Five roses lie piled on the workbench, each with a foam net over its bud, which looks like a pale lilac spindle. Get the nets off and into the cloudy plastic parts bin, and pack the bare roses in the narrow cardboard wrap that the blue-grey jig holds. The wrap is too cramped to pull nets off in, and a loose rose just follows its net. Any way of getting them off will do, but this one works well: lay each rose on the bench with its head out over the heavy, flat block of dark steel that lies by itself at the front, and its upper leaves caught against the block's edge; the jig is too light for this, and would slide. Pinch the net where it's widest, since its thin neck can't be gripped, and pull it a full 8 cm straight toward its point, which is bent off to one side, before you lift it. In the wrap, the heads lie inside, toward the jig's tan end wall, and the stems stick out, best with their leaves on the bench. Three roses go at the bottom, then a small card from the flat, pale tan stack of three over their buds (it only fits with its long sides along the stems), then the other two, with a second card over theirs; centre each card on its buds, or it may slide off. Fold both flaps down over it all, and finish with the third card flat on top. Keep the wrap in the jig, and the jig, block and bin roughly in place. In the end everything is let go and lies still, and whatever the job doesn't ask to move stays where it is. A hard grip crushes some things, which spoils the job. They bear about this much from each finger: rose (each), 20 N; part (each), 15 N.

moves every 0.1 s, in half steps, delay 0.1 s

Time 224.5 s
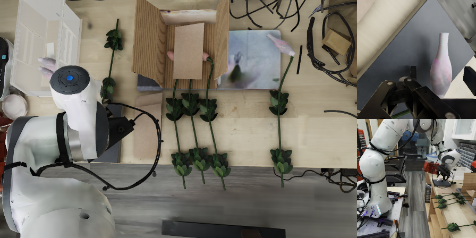C579 R406709262471592475431462439062e472580192

R502502498500500500472
R502500500500500500481
R502500500500500500491
hold
hold
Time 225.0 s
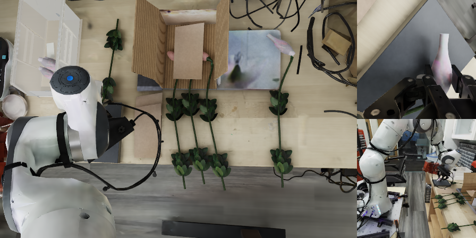C579 R406709262471592475431462439029e472580192

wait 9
R511500487
R523500475
R532498463
R538494456
R549490440
R559488421
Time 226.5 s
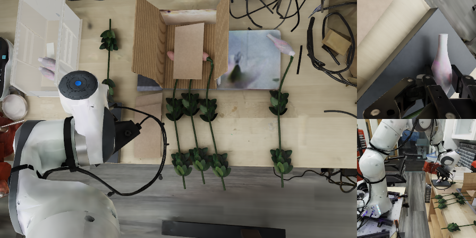C579 R410711259472593475431462438029e473578191

R549486422
R553486420
R547484430
R545484438
R532480453
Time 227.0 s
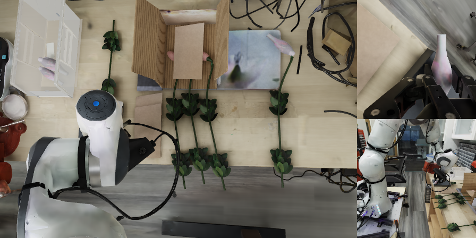C579 R421711247472592473431461439029e477571185

R521476469
R507448482
R502422492
R498430494
R500446490
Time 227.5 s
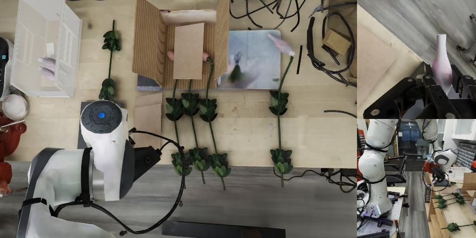C579 R423706244472592474431462438029e479567180

R501468488
R501486488
R500492490
R500492492
R498492494
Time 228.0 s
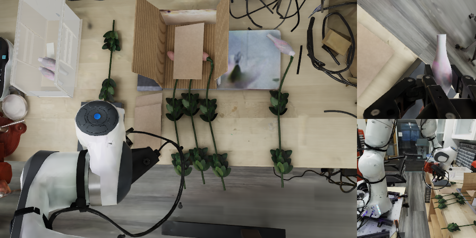C579 R424701243471592475432462438029e480564177

R498492496
R498492496
R500496498
hold
hold
